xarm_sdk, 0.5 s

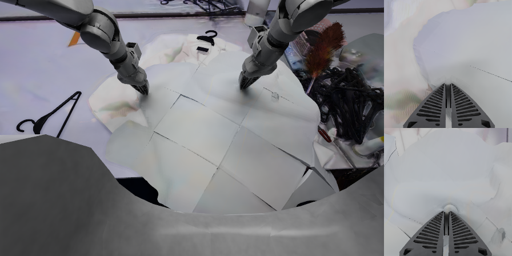R 361 -181 189, 27 5 -96, 20 -98 0, 8. L 397 249 118, 27 -4 -96, -16 -99 0, 9. Base. Head 0 60. Camera -111 26 653, 51 1 -86, 0 -100 -1
right.set_servo_cartesian([361.4, -180.7, 189.2, 179.9, -16.1, 11.9])
right.set_gripper_position(56)
left.set_servo_cartesian([396.5, 249.3, 117.8, -179.9, -15.7, -9.1])
left.set_gripper_position(63)
base.move(0.0, 0.0, 0.0)
head.move(0.0, 59.6)

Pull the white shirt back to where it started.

right.set_servo_cartesian([369.6, -175.3, 198.8, 180.1, -17.3, 12.2])
left.set_servo_cartesian([397.2, 249.1, 118.0, -179.9, -15.8, -9.0])
left.set_gripper_position(67)
head.move(0.0, 59.5)
